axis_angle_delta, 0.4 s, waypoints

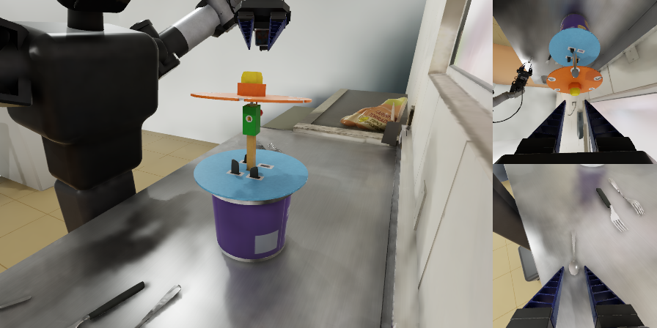R 117 -414 20, 31 64 -71, 90 -44 0, 41. L 388 119 401, 23 -66 -71, 94 34 -1, 40. Camera 666 -477 424, -42 81 -41, 89 46 0

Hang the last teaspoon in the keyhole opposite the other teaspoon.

right position: 0.0 0.1 -1.0; rotation: -0.30 0.01 0.95 0.1; gripper: 3.5
left position: 0.0 0.0 0.0; gripper: 4.0
